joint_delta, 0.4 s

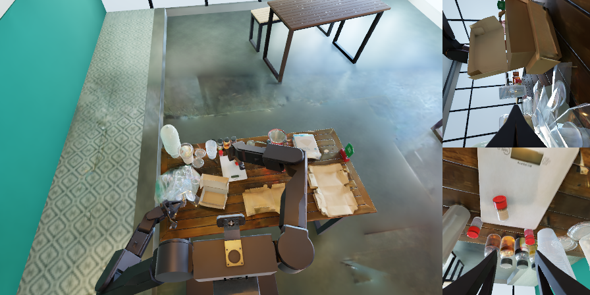R joints -88 17 111 -75 69 38 -44, 576 -68 147, 30 10 -95, -29 96 1, 43. L joints -10 -52 -16 100 -50 8 40, 333 240 111, 50 -85 -18, -9 15 -98, 0. Camera -114 31 1298, 55 -2 -84, -8 -100 -2

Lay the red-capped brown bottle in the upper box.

R551487542628524346446501
